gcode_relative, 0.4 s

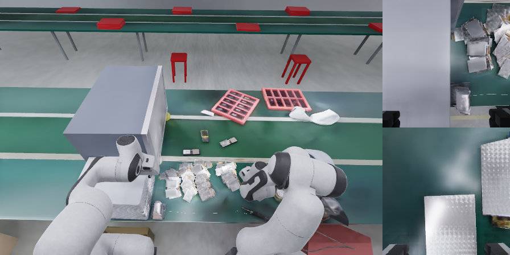R 381 -353 28, -1 -1 -100, 89 45 -1, 63. L 322 273 301, -3 -1 -100, -1 -100 1, 78. Camera -96 17 1131, 67 0 -74, 1 -100 1

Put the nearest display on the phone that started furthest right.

T1 G91 G1 X-0.4 Y-0.3 Z-0.3 A0.0 B0.0 C0.0 S63.3
